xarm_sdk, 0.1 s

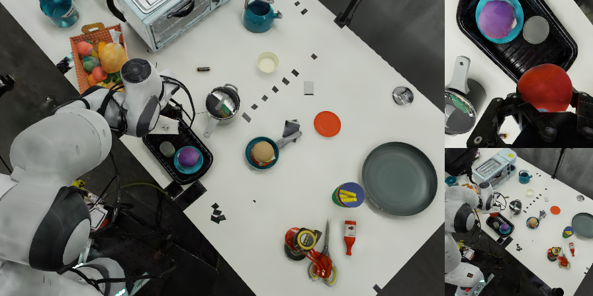R 522 94 104, 0 -3 -100, -47 88 -2, 68. Camera 306 -243 1179, 20 11 -97, 49 -87 0
arm.set_servo_cartesian([521.6, 94.3, 104.1, -178.6, -0.5, -151.8])
arm.set_gripper_position(661)

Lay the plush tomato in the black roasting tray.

arm.set_servo_cartesian([520.7, 88.0, 70.5, -179.9, -0.1, -151.9])
arm.set_gripper_position(275)
